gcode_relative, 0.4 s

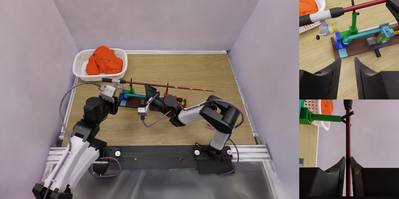R 316 58 192, 64 77 2, -10 6 99, 10. L 234 210 194, 86 -39 -32, -41 -91 -1, 26. Camera -183 49 938, 49 -1 -87, -1 -100 1

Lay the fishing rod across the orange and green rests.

T1 G91 G1 X0.0 Y0.8 Z-8.7 A-0.2 B0.1 C0.2 S0.0
T2 G91 G1 X0.0 Y0.0 Z0.0 A0.0 B0.0 C0.0 S27.2
